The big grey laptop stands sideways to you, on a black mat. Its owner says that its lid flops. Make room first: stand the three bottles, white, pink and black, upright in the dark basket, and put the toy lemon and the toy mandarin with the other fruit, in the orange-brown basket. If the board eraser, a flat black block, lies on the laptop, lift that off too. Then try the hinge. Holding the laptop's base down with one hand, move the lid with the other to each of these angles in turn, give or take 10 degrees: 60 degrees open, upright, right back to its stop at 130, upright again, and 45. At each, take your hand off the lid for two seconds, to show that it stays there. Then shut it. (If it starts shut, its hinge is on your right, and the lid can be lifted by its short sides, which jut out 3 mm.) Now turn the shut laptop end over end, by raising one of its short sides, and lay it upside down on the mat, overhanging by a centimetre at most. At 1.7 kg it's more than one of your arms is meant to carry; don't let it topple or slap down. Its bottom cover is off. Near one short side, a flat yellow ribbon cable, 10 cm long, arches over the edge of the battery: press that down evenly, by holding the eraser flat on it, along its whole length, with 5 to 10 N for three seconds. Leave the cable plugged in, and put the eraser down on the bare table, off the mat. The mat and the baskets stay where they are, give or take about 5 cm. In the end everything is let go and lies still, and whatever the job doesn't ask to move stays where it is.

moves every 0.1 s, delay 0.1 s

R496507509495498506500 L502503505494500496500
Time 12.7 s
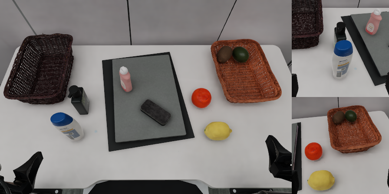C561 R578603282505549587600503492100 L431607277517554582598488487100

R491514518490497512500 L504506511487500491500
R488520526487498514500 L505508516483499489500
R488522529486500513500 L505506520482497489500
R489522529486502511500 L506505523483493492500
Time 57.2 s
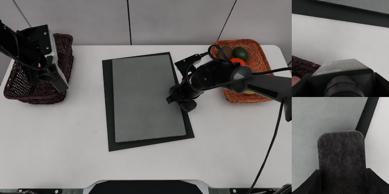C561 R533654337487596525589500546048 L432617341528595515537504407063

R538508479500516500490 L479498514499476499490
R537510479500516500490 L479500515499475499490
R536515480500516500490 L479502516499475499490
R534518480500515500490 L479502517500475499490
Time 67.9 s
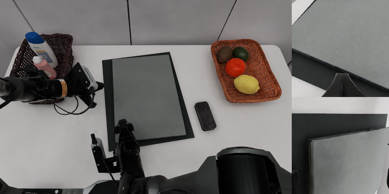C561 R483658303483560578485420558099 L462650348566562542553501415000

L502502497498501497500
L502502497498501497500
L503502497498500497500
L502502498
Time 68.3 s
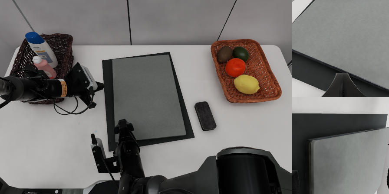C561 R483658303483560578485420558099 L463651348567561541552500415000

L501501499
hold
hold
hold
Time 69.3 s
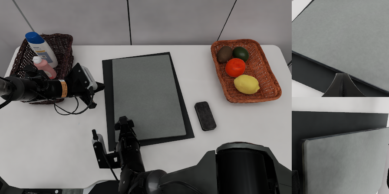C561 R483659306483560578485420558099 L463651347568561541552498415000

R496478514505502504500
R496470515507503506500
R500460516506507509500
R505452517505510512500
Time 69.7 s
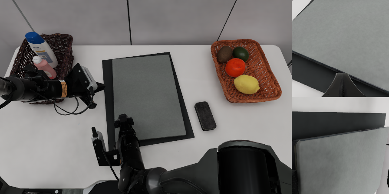C561 R483657307483560578486420558100 L463651347568561541552498415000

R512445517504512515500
R516442516504513516500
R521444516503514516500
R524447515503515516500
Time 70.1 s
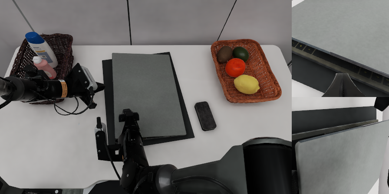C561 R486648308483560578501421561100 L463651347568561541552498415000

R524453514503514515500
R524459512502514513500
R515475509502509508500
R506487507502505503500
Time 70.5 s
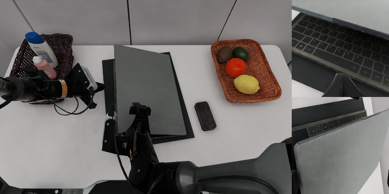C561 R490638308483560578517424563100 L463651347568561541552498415000

R501495506503502500500
R499498505503501500500
R498500504502500499500
R497502504
R496504503501499499500
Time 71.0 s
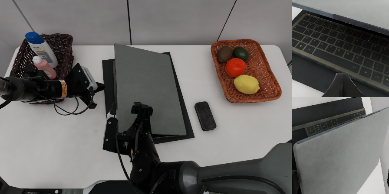C561 R491638308483560578518424563100 L463651347568561541552498415000

R495506502501499499500
R494506501500498499500
R494505501
R495503502
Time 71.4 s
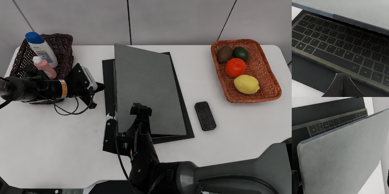C561 R490639308483561578516424563100 L463651347568561541552498415000

R496502502
R496501503
R497501503
R497501503
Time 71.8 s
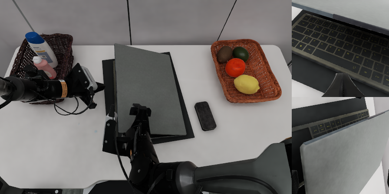C561 R490640307483561577516424563100 L463651347568561541552498415000

R497501502
R497500501
hold
hold
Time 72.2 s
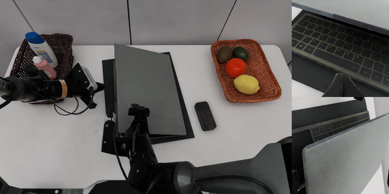C561 R489640307482561577515424563100 L463651347568561541552498415000

hold
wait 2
R504503502500501500500 L508505488500505500500
R508507505499502501500 L515510476501510499500
R511510507498502502500 L521514468501514499500
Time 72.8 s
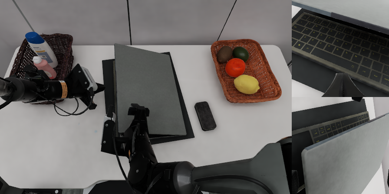C561 R489640308482560578516424563100 L463652345569561539551497414000

R514513507498502501500 L525514464502516498500
R515513506498502501500 L526513464502516498500
R514512506498502502500 L526513465502515498500
R514512506498502502500 L524518478502511499500
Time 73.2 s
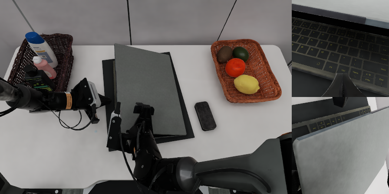C561 R492643310482562577520426564100 L470657334575559528537497407000

R514512506498502502500 L522522490502506499500
R514512506498502502500 L515524497502503499500
R515512506498502502500 L509523500
R514503506499503501500 L505513501
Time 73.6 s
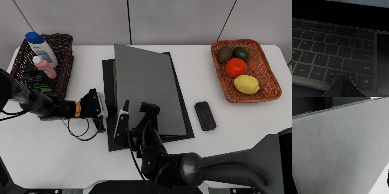C561 R496647312482563576524428565100 L476664330578558524531497405000

R513493505500503501500 L503509500
R515480508502505503500 L501509498500501503500
R518469512504508506500 L500509498499501504500
R526466511502512509500 L500509497499502504500
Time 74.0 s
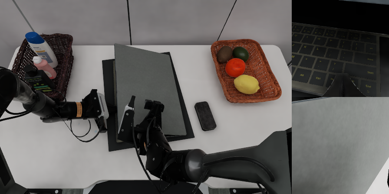C561 R498645314482562576527429565100 L477665331580555525531498405000

R533462512500515512500 L499509497499502504500
R540460512499518515500 L499509497499501504500
R543460512498519517500 L499508497499501503500
R546460512497519517500 L499507497499501503500
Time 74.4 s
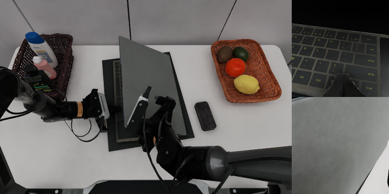C561 R504638314482564574542437565100 L477665331580555525531498405000

R547461512496519517500 L498507497499501503500
R543466511497516514500 L498507496
R537470510499514512500 L498507497
R519477505499507510500 L498507497
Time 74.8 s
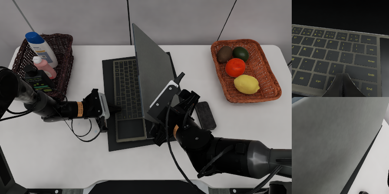C561 R515631315483568571562451562100 L478665331580555525530499405000

R504482501499502509500 L498507497
R500486501501501507500 L498507497
R498490498501501504500 L498507497
R496494495501501503500 L498507497
